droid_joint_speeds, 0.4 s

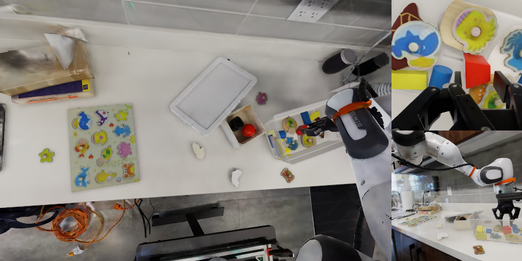R joints -7 39 -35 -93 26 123 -80, 563 -391 58, -1 0 -100, -49 87 1, 43. Camera 454 200 700, 16 -17 -97, -4 -99 17

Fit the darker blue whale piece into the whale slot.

[0.00, -0.01, 0.00, 0.00, 0.00, -0.01, 0.00, 0.51]
